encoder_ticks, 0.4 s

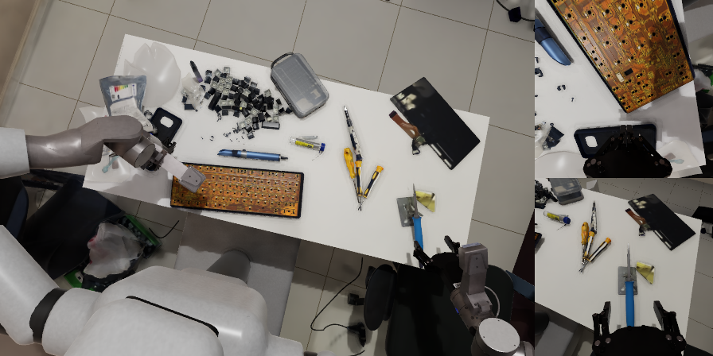R joints 56 125 -100 -110 65 -5 29, 255 -493 111, 62 27 -74, 39 -92 0, 69. L joints -107 50 135 -119 -20 36 -49, 317 210 46, 1 1 -100, -93 37 -1, 2. Camera 238 -92 1024, 9 3 -100, 23 -97 -1
2687,3470,908,794,2790,1992,2372,69,826,2622,3583,691,1819,2452,1494,2

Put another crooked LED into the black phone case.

2687,3470,908,794,2790,1992,2372,70,852,2734,3569,706,1930,2383,1426,1
